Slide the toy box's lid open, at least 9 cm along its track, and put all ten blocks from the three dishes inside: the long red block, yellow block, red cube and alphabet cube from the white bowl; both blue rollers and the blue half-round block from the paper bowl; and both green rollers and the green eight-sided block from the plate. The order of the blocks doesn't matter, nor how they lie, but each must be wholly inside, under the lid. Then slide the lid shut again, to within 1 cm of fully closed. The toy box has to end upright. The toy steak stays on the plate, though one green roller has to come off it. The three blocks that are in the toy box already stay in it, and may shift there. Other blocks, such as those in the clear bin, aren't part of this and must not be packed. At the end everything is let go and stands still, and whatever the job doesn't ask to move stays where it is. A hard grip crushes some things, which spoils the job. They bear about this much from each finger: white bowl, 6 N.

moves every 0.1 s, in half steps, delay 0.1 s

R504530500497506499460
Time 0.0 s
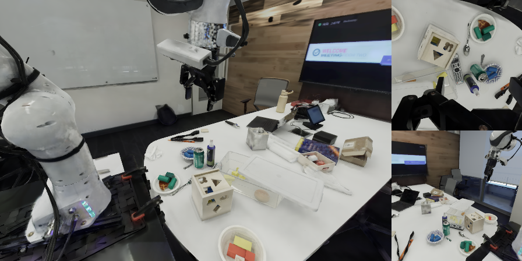C526 R503540370491597520428479566088e395455324

R509560499495512499460
R513586499492516498460
R512574497493514500460
R515578494490516499460
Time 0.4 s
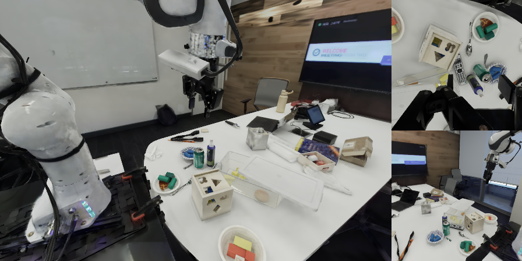C526 R504549371491598519431480570055e397455325

R518580494489518497460
R519590493489520497460
R514570492489516497465
R516574491489516497475
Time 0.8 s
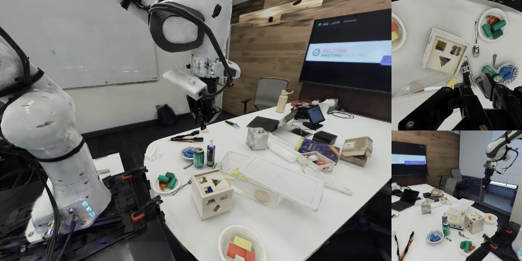C526 R505560371493598517437483576016e401454328

R518578492488518495485
R519590493486520496494
R514572492489514497500
R515576494487514498500
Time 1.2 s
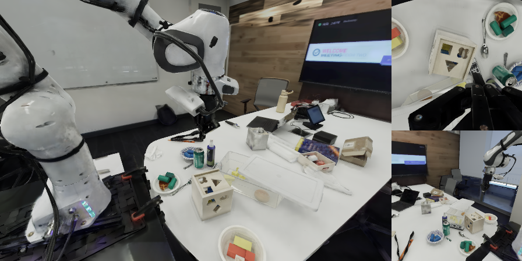C526 R507572371495599514443486581000e407453332

R519580493489516497500
R521590492488520495500
R515572494489516497500
R516576495490516499500
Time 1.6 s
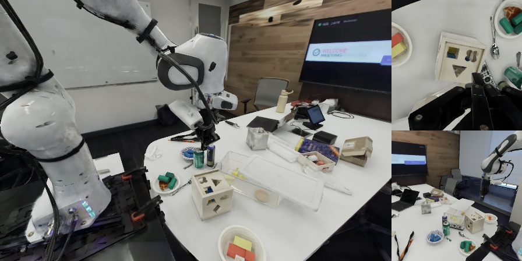C526 R509583370497599510449490586000e414453337

R518580499490516499500
R521590500489520497500
R515574503492516498500
R514580504493516500500
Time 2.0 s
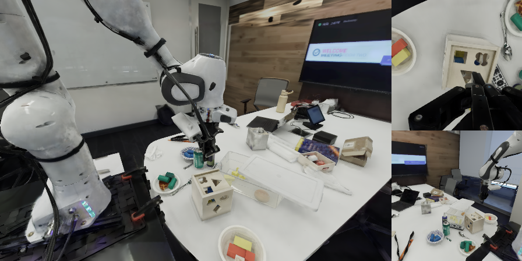C526 R511594369498600505455495589000e423454343

R516584504495518499500
R519586505494520497500
R517574506495516499500
R514568508495512499500
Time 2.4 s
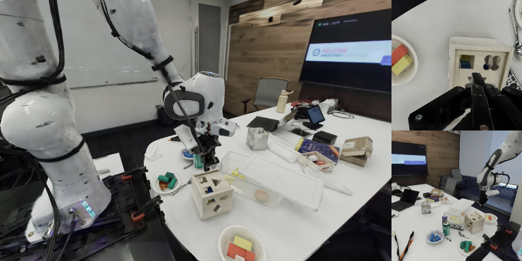C526 R511605368499600502462498593000e432456349

R515558510497508499500
R516550512499506498500
R513544511
R515538510
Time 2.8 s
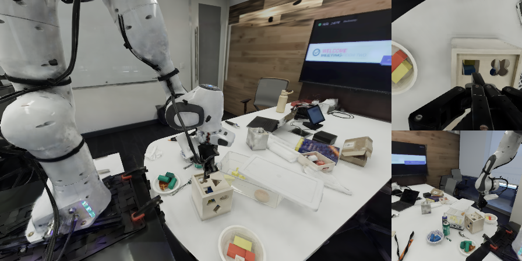C526 R512613369499600500466500594000e439459354

R513532506
R514526504500500500500
R514524504
R513522502
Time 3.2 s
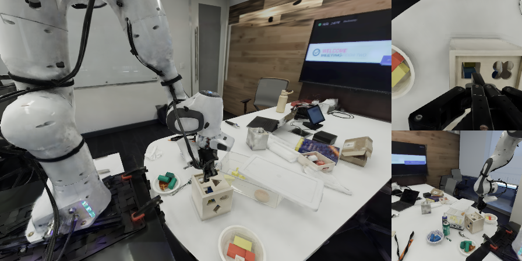C526 R512617369499600499467500594000e443461357

R514522504
R513516502
R513512502
R511506503
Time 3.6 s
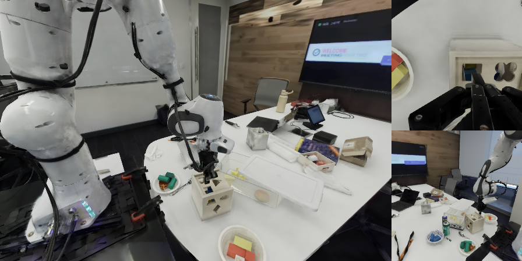C526 R512620369499600499467500594000e445463358

R511502503
R511500503
R510500501
R508502502
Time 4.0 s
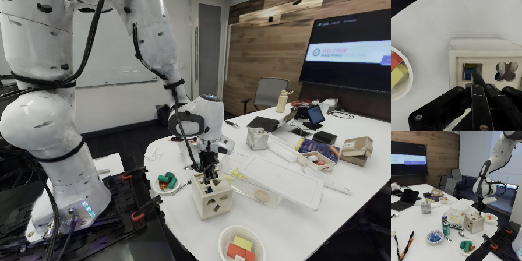C526 R513620370499600500466500594000e446463359

R504502500
hold
hold
hold
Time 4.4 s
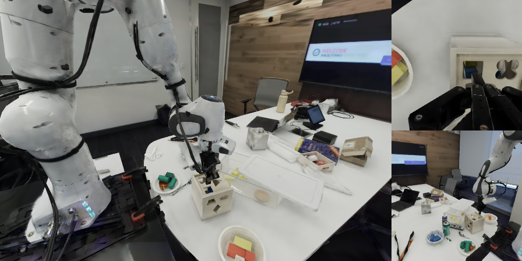C526 R514620370499600500466500594000e446463359

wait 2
R502514503
R504530507
R507542508
R507548505
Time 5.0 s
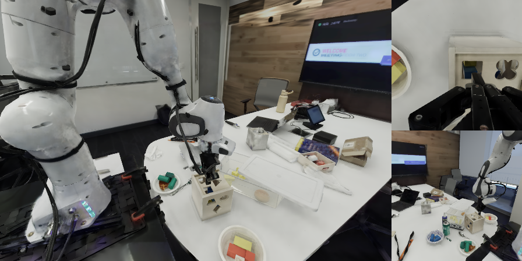C526 R514622371500600501466499594000e448465359

R506546503
R505540501
R504534500
R503530498
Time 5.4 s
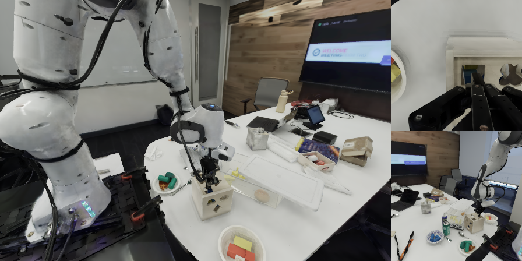C526 R514629371499600500466500594000e453468362

R502532499
R502534499
R505534501
R510534501
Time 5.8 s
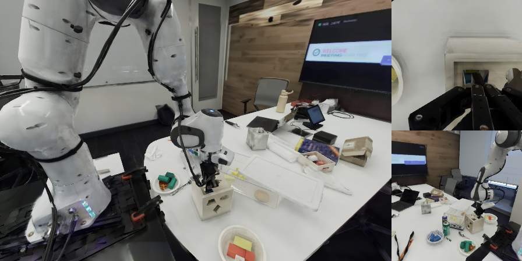C526 R514633371499600500466500594000e457471362

R519526505
R526518508
R540508514
R552502518
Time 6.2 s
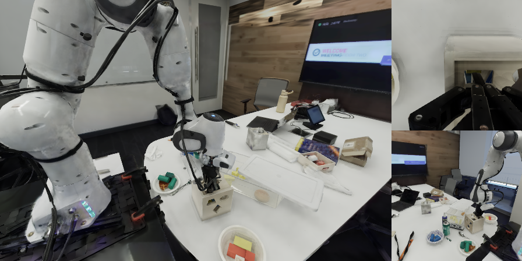C526 R517636372500600500466500594000e460474363

R559498521
R563498521
R557494518
R549492513
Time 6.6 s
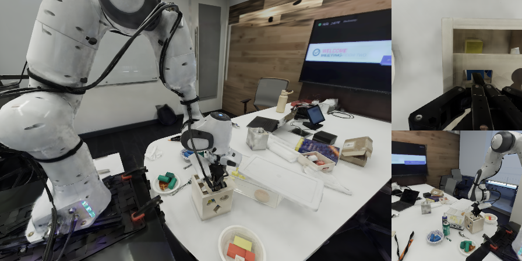C526 R525636375500600502466499594000e462476364

R531484505
R514478501
R503462498
R496446498
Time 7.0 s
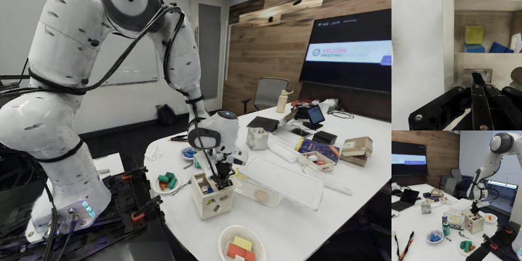C526 R529635376500600502466498594000e462477365

R475432496
R456422496
R428434491
R405450488
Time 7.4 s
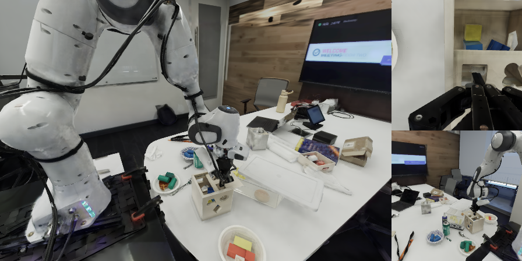C526 R528629377501600502465499594000e458473364

R391466484495504503500
R390474483
R412482484
R433486488
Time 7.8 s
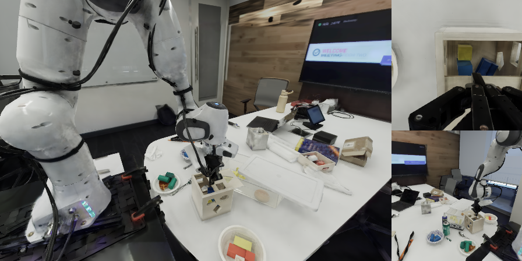C526 R515627376499600501466499594000e453469363

R457492490
R474498494
R482504497
R487508501
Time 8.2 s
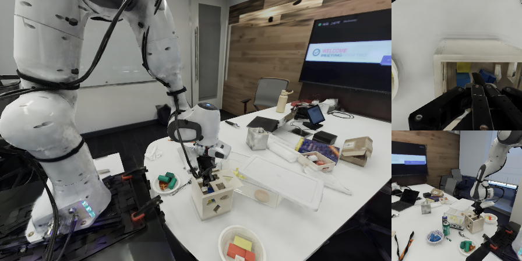C526 R511628374499600500465500594000e451468363

R489514502
R491520501
R492530498
R495538499
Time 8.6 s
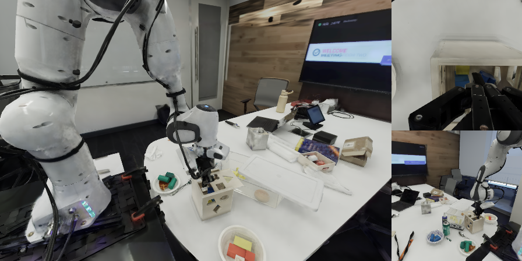C526 R510630375500600500465500594000e453469364

R499542498
R504542500
R514530504
R522520506
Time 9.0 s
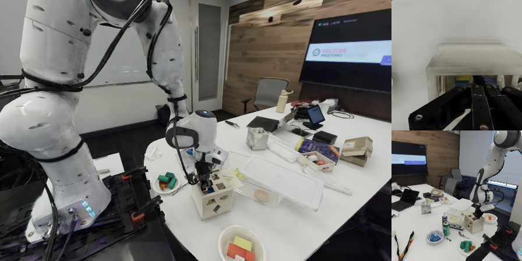C526 R509636375499600500467500594000e457472365

R537510511
R547502517
R556500521
R558498520
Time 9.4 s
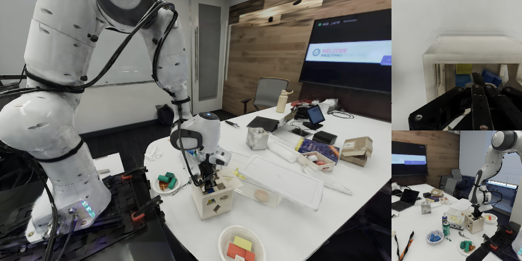C526 R515637377501600500467500594000e459475366

R545500513
R543500510
R537500508
R534498506
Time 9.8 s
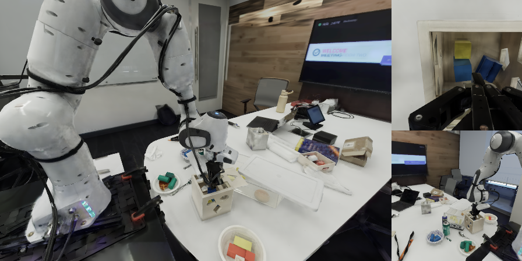C526 R522637380501600501467499594000e461477367

R531498505
R527496503
R523496503
R522494501
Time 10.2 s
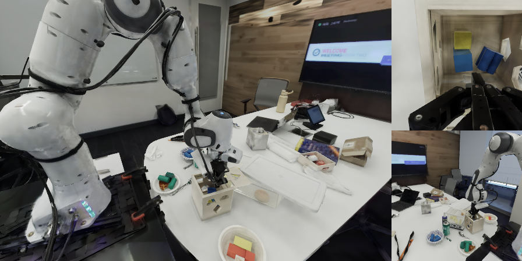C526 R526637381501600502467498594000e462478367

R520494502
R520492502
R516494500
R511494498
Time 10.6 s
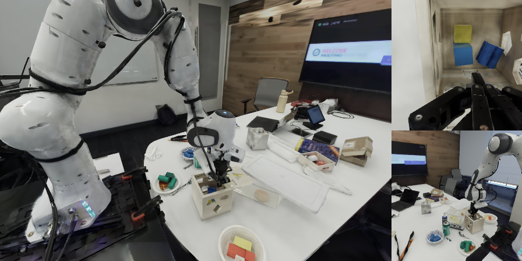C526 R528636382501600502467498594000e463478368

R505496497
R504496495
R501496495
R501496495
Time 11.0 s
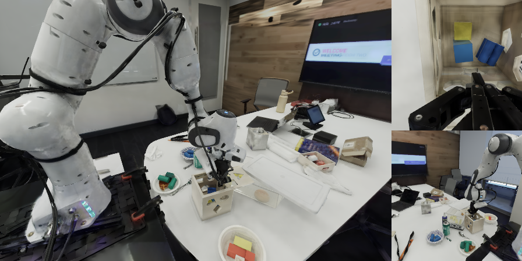C526 R529636382500600502466498594000e463479368

R500496496
hold
hold
hold
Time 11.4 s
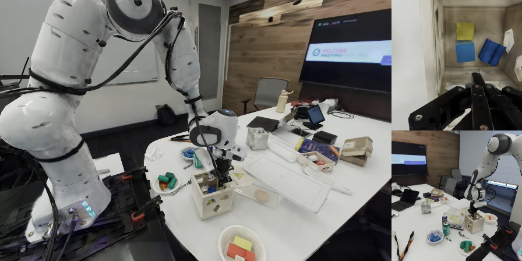C526 R529636381500600499467500594000e462479369

hold
hold
R489474497502500499534
R480450493502500499534
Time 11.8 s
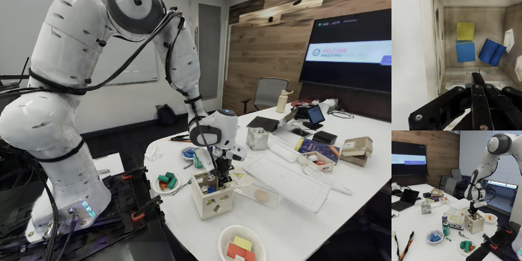C526 R529636381500600499467501594004e461478369

R477408500502500499530
R473370509503500501521
R462376538503504501512
R452400565503508501500
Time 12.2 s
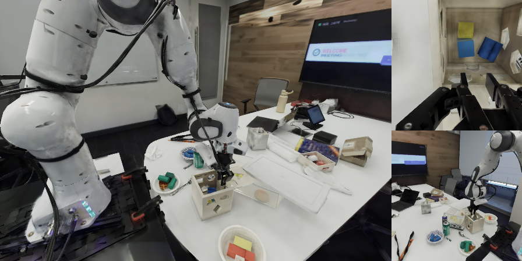C526 R529624382500600499467501594034e456473368

R444432579503512501500
R441466585503512501500
R444484583500512500500
R450494580500512500500
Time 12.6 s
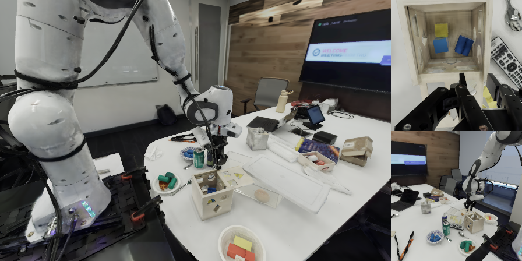C526 R523617396500600500473500596034e448467369

R464494553500510500500
R467494554500510500500
R468494560500512500500
R466494573501512502500
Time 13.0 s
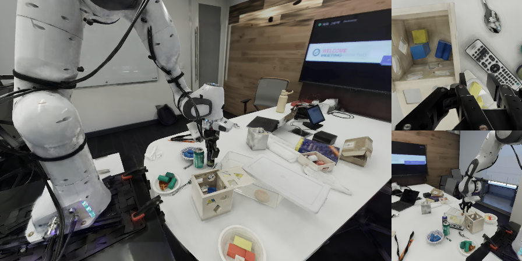C526 R518616406500600499478501598034e445467373

R474496559501508502500
R474498563501508502500
R476500570500510500500
R471502582500512500500
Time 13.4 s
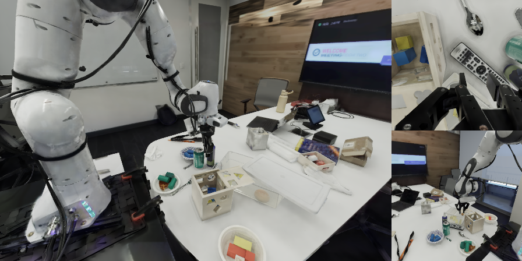C526 R514615416500600500483500599034e442467376

R477504564500510500500
R475506568500510500500
R477506571500510500500
R474506582501512502500
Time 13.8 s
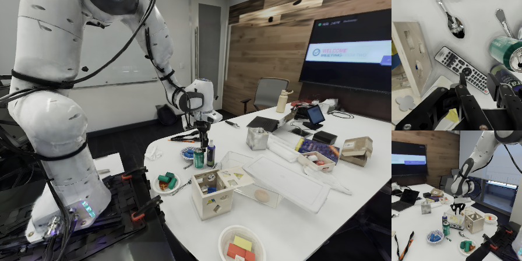C526 R510615426500600500489500599034e440468380

R480506565501508502500
R477506569501510502500
R475508572501510502500
R470508587501512502500
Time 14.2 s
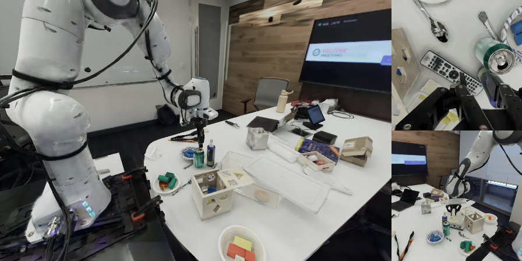C526 R506615436500600500493500600034e438470384

R476508570501510502500
R473514573501510502500
R473520576501512502500
R469524585501514502500
